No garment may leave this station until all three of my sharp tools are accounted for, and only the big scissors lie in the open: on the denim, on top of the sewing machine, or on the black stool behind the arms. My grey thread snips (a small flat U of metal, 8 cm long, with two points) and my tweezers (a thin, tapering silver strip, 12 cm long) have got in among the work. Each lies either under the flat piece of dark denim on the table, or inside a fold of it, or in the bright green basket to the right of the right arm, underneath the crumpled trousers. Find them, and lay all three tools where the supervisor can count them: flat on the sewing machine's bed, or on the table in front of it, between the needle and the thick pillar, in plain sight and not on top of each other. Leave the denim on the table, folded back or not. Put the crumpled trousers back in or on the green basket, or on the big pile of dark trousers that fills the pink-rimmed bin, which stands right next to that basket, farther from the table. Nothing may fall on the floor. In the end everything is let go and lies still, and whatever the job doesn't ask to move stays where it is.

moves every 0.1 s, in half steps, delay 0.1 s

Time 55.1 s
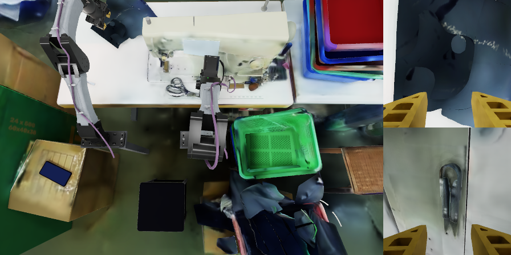C578 R514703348501586551494551414034 L393693419500594535543468585036

R542448462486498504500 L452474409486496500500
R528454468490494503500 L460462437494496499500
R526458464489492505500 L460452441498496498500
R529460458485490508500 L463456432498498498500
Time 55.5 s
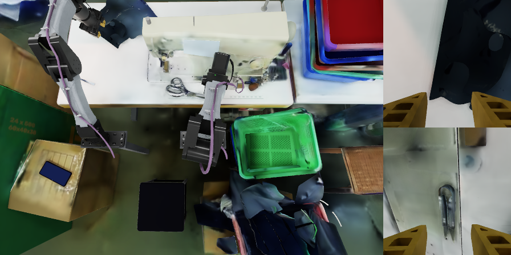C578 R521699344504589546491546412034 L387694407499597525542478588036

R541454455485494508500 L461464414494498499500
R528456464489492507500 L466462436498498498500
R522462463487490510500 L464462440498498498500
R525462459483490510500 L463466432496498499500
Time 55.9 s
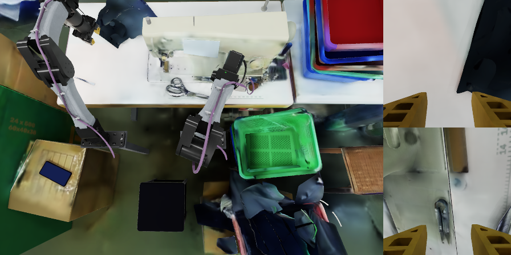C578 R530694340505591541488541410034 L382693397499598519541483589036

R539458455481492510500 L461474414492498499500
R525466463485490510500 L467470428494498499500
R521468461485490512500 L467468428494498499500
R523468457483490512500 L466472424492498499500
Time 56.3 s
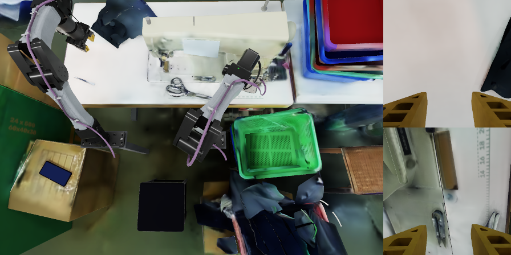C578 R539690335506594534486535407034 L376693387499599513541488591036

R537460455481494512500 L464478406488498500500
R524464463487492512500 L470476421490498499500
R521464461487492512500 L470484421492498499495
R523466457485492512500 L468492419492498501495
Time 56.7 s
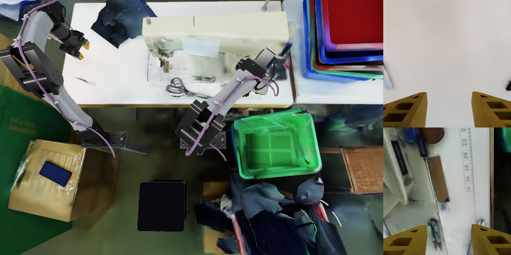C578 R547686331505596528484528405034 L371693376500600506540494591035

R535460455483496512500 L462502408490498501500
R522466463485494510500 L467494432
R517468462485494510500 L471504445
R515470460485494510500 L474512455504500503500
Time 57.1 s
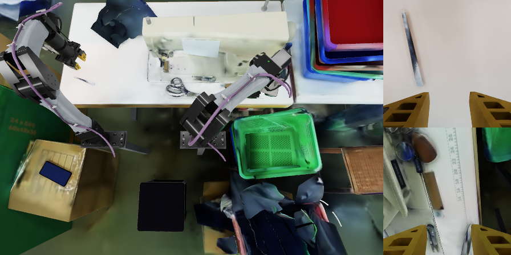C578 R554682327504597522483523404034 L367697364502600498540501592032

R523468457485498510500 L472520455505500505500
R519470459485498508500 L469516466507498505500
R508474465487496508500 L473508475509498507500
R502478469487496510500 L476500483511498507500
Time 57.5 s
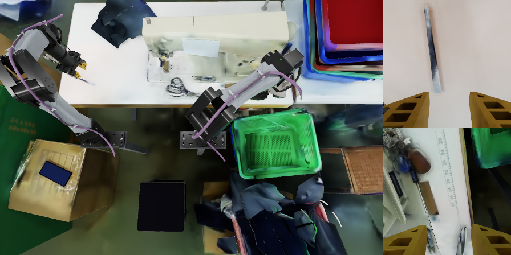C578 R560679323503598517482518403034 L365703356504600495541503591032

R500480470489496509500 L478496487511498507500
R500480472491498509500 L480496488511498507500
R499480474491498507500 L483496490509498507500
R497480476493498507500 L484494488509496507500
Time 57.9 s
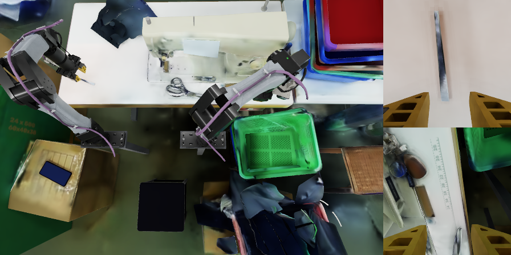C578 R563678321502599514481514403034 L364706354503600497541502591032

R497480476493498507500 L482494488509496507500
R497482476493498507500 L482494486509496507500
R495482478493498509500 L483490492507496505500
R492484481495498509500 L485486496507496505500
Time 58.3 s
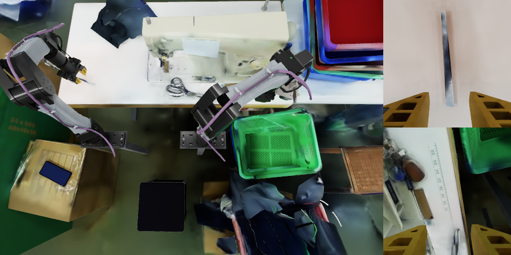C578 R565677320503599513481513403034 L363708353503600497541501591032

R488486483495498509500 L488482498507496505500
R486486484495498507500 L488482498507496505500
R486486484495498507500 L488482498507496505500
R486486486497498506500 L488482498507496505500
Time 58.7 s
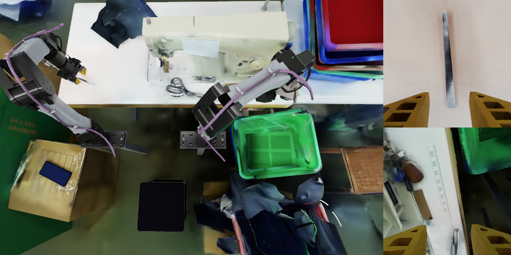C578 R565677320502599512481512403034 L363708353503600498541501591032

R486488486497498506500 L492484497507496505500
R489494489497498506500 L496490497
R489496493 L498498496
R494498497 L498502496
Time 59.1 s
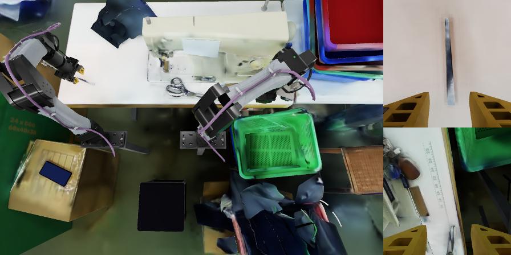C578 R564675318500599510482510402034 L362705352501600501540498592032

L498504498
L498502498
hold
hold
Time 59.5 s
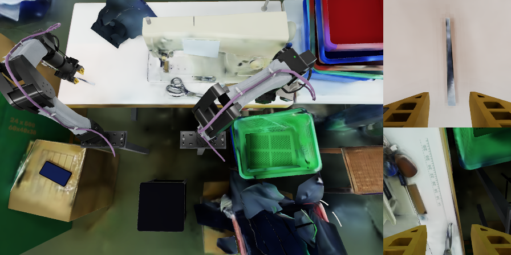C578 R563675318499600509482509402034 L361705352501600501540498592032

hold
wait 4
L497516504498496500495
L495528509498492500495
L495530509498492500500
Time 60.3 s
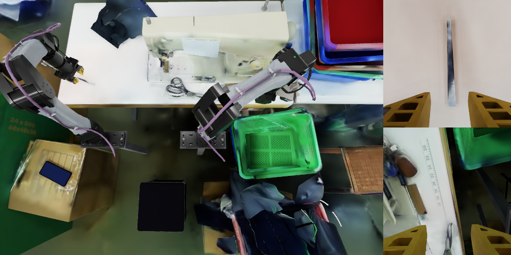C578 R563675318499600509482509402034 L361705353500600502539498592028

L499540504496494499500
L500544500496496497500
L500544500496498497500
L500540500
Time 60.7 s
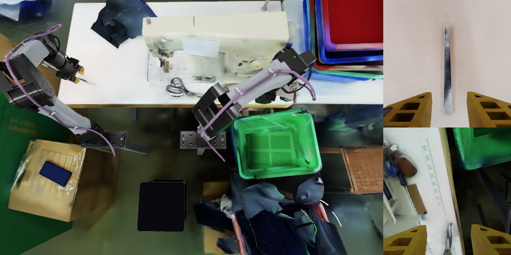C578 R563675318499600509482509402034 L360708354499600503536498593027

L500538500
L502536500
L502536498496500497500
L502536498496500497500
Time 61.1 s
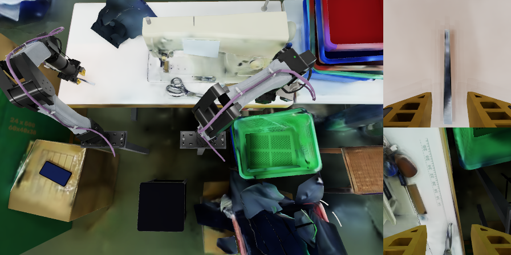C578 R563675318499600509482509402034 L360711354499600503536497593027

L504532498494500497500
L504526498494500497500
L504522498496500497500
L504520498
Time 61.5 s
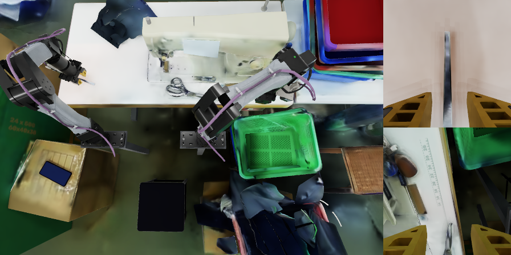C578 R563675318499600509482509402034 L360713354499600503536498593027

L504520498
L503520496494500497500
L503518496494500497500
L504510498
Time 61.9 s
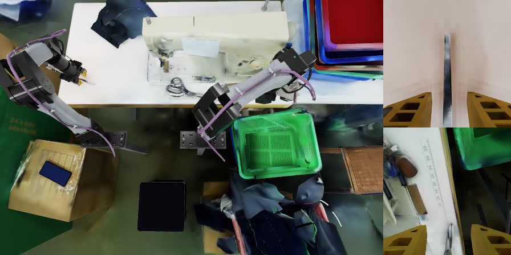C578 R563675318499600510482509402034 L360714354500600502536499593027

hold
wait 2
L500500502
L500502502
L500502502500500500472
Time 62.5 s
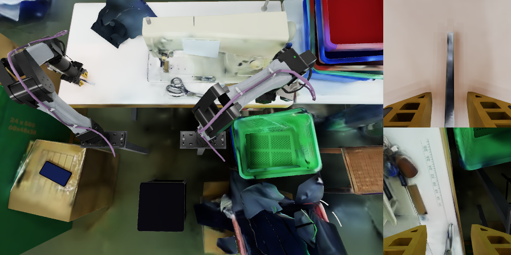C578 R563675318499600510482509402034 L360715353500600500535500594027

L500500502502500500472
L500500502502500500491
L500500502502500500494
L502500502502500500494
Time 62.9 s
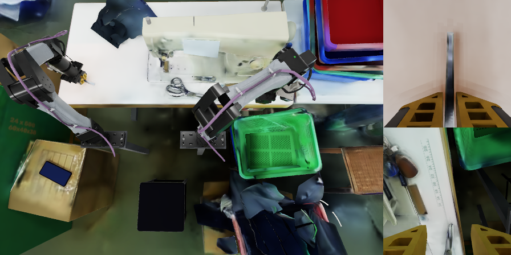C578 R563675318499600510482509402034 L360715353500600500535500594007

L500502502502500500494
L504482499
L506462497
L509438495
L511416495
L510402499
L512402498
L513428494
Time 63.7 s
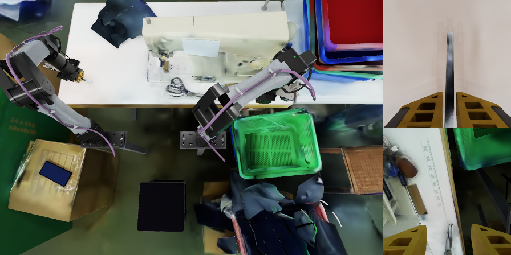C578 R563675318499600510482509402034 L360708353500600500534500594007

L513452492
L511466493
L508470497
L506468501
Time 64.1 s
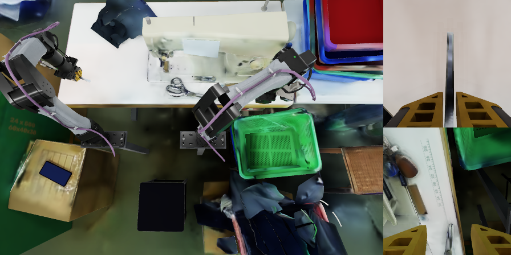C578 R563675318499600510482509402034 L361705352501600499534500594007

L506470503
L504472503
L504478503
L502490502
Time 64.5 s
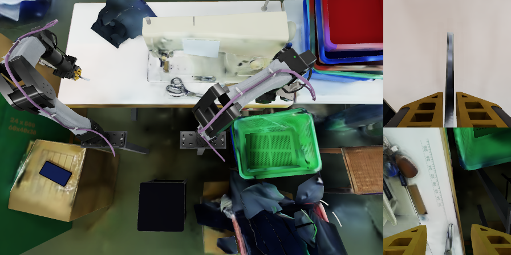C578 R563675318499600510482509402034 L362702352500600500535500594007

hold
hold
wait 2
L516502496500510500494
L531500490502520500494
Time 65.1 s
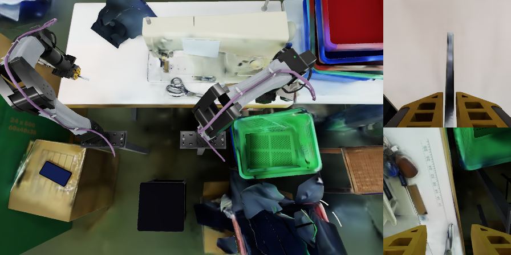C578 R563675318499600510482509402034 L362700352500600501535499594007

L554500479502536500494
L568502467504546499494
L574504464504554501494
L575506468506556501494
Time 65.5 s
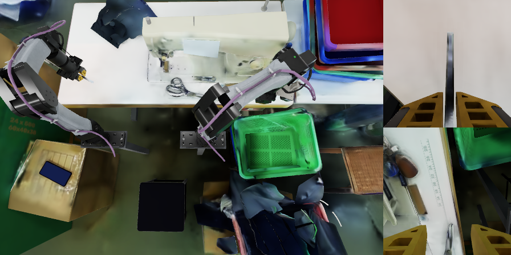C578 R563675318499600510482509402034 L371699349500600501549499587007

L573506475508558501494
L571508475508558501494
L572508477508558503494
L573510475508558503494
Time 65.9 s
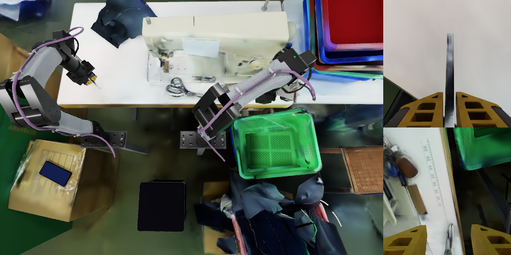C578 R563675318499600510482509402034 L383698344500600504572497570007

L573510475508558503494
L571510475506556503494
L569510475507556505494
L569510475507556505494
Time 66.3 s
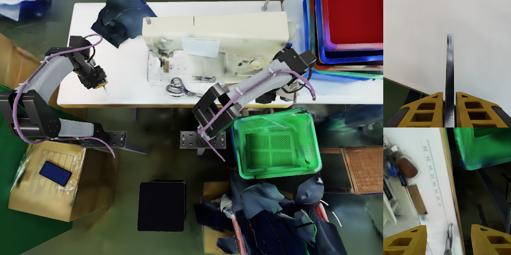C578 R563675318499600510482509402034 L397697339501600507589496546007

L567510473507556505494
L565510476509554507494
L565510474509554509494
L563510474509554511494
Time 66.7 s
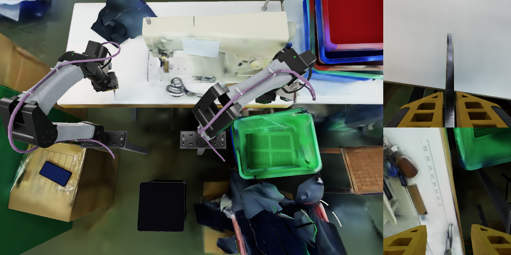C578 R563675318499600510482509402034 L410696334503600509598496517007

L562510478510552513494
L560512482510552513494
L563512488510550513494
L568512495512550513494
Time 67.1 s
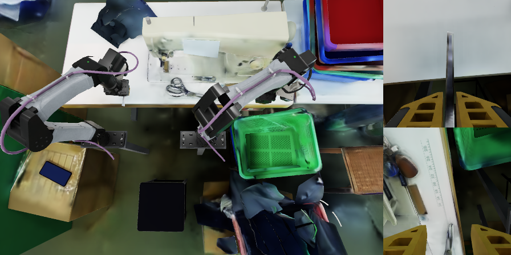C578 R563675318499600510482509402034 L423696328503599511599498488007

L576514509512550513494
L583512520514550512494
L560510527513536508494
L560512531513536508494
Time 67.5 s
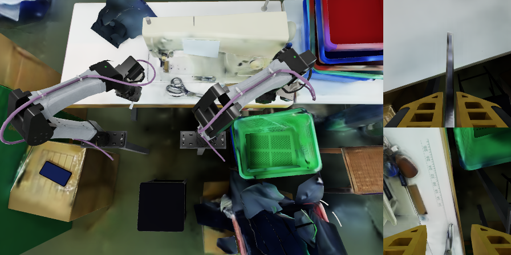C578 R563675318499600510482509402034 L435697325501599512593503463007

L567512532513538510494
L562514528511536511494
L571516531511538509494
L571516535513538510494
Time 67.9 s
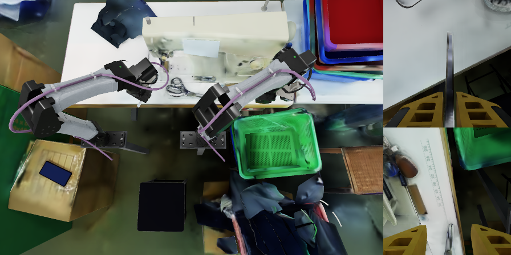C578 R563675318499600510482509402034 L445697326501599514585507447007

L567518536511536511494
L573520533511540511494
L575522537511542511494
L569520534511538511494
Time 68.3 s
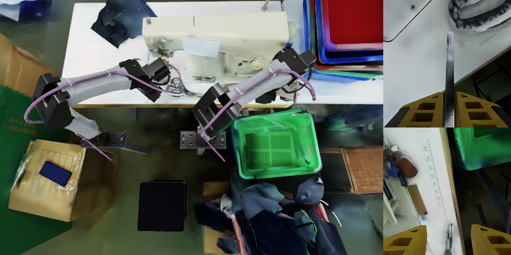C578 R563675318499600510482509402034 L456698329501599516574510434007

L573522533511540511494
L575524533512542513494
L569524532510538513494
L569528532510540515494
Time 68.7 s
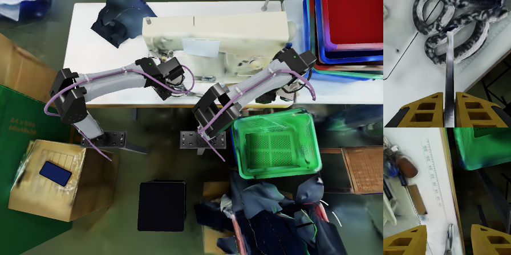C578 R563675318499600510482509402034 L469698332502598519560514421007

L571528531510542517494
L560528529508538517494
L562530524508540519494
L559534523507542521494
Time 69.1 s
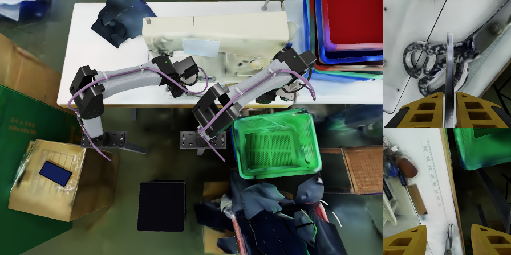C578 R563675318499600510482509402034 L482699335504597522545518413007

L553534523507540521494
L557536523507542521494
L557538523507544525494
L551538522507538523494
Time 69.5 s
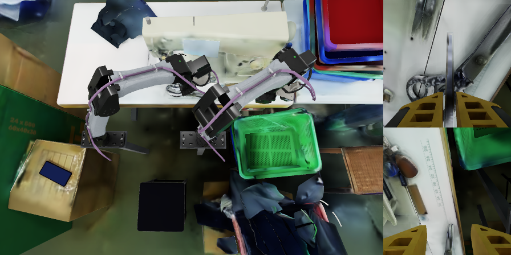C578 R563675318499600510482509402034 L494699338505597524527522406007

L553542520507540525494
L553544520507542527494
L543542519507536525494
L532546516505534526494
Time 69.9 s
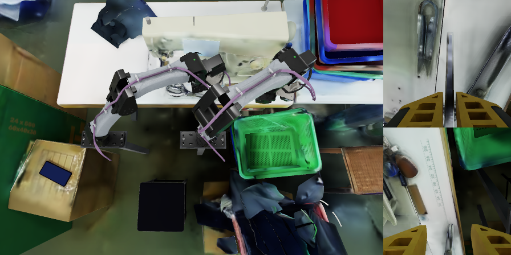C578 R563675318499600510482509402034 L507700341506596527509527404007

L520546512504532528494
L510558517503524524494
L492572513501516522494
L475578509499510524494
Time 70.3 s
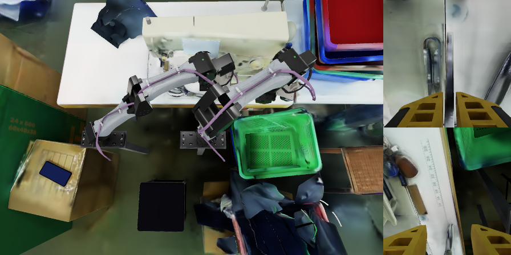C578 R563675318499600510482509402034 L514700343507595529497529404007

L479576513500506518494
L486572516502504514494
L488572518503502512494
L499556522505502507494
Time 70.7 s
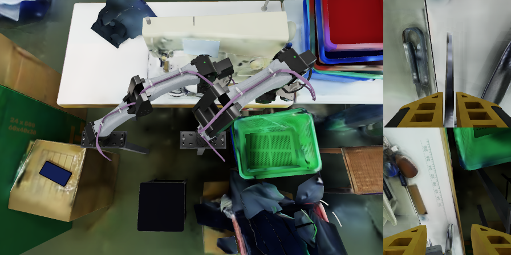C578 R563675318499600510482509402034 L511706341501597526492526404007

L501552522507502505494
L501552522506502503494
L501556520507504505494
L496550519505502505494
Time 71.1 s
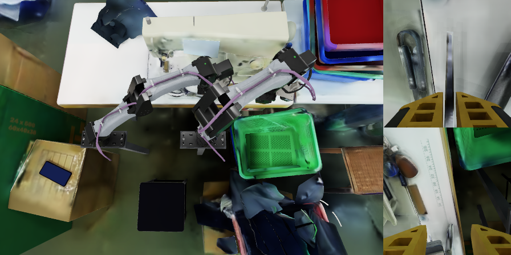C578 R563675318499600510482509402034 L511709342500597526492526404007

L501536520506502503494
L499534520506502503514
L496536519505502505512
L496534519505502505509
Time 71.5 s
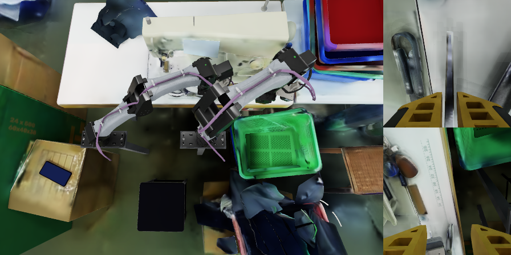C578 R563675318499600510482509402034 L511711342501596526492526404013

L496532519505502505500
L496532515505502505500
L495532511503502506500
L493530507
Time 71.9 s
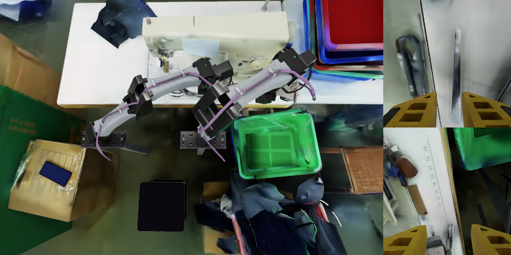C578 R563675318499600510482509402034 L512711343501596529491529405018

L495520505
L494508503
hold
hold
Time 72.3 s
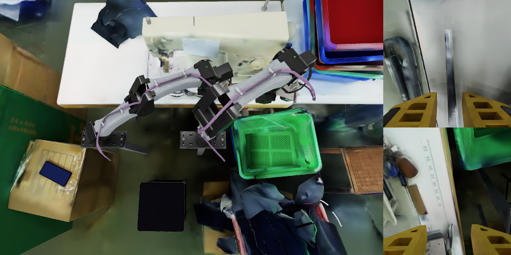C578 R563675318499600510482509402034 L511715344499596529489528405018

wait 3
L497474492
L498450482
L474428473498494498500
L455408463497492494500
L427410467497486492500
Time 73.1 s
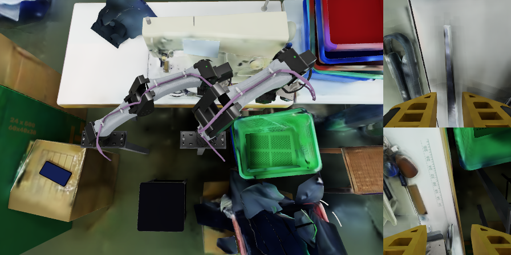C578 R563675318499600510482509402034 L509715342496596528489527404018

L429406477500484482500
L438416488503482473500
L464432501503484473500
L464442501501484474500
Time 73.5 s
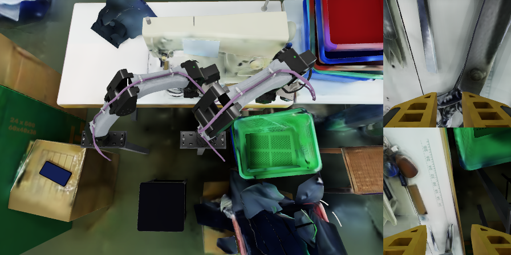C578 R563675318499600510482509402034 L493709338491596526493525403018

L459448495499484474500
L440448487497482474500
L461442491497484474500
L465440492498484472500
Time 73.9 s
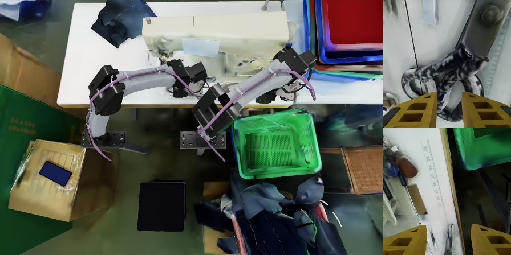C578 R563675318499600510482509402034 L481708338491596525500525403018

L458448489496484472500
L439454483495484474500
L456452487495486476500
L460450489497486476505
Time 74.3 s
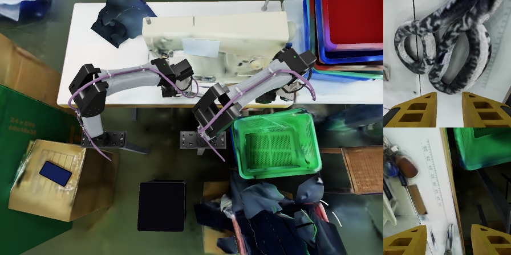C578 R563675318499600510482509402034 L469706338492597523507523403018

L458454487497486476505
L437458484495484476500
L454458486495486478500
L456458487495488478500
